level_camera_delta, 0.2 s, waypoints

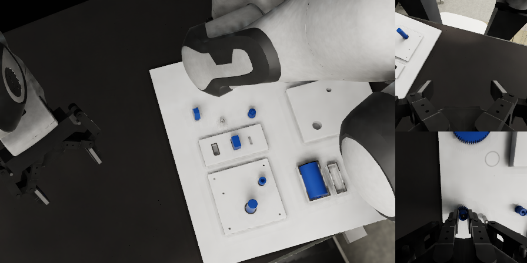R 67 977 450, 1 100 -1, 28 -1 -96, 14. L -184 828 193, 30 88 -37, -77 0 -64, 85. Camera 1017, 0 95 30, 100 0 0

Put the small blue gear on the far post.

R500500500500500500489 L500500500500500500501
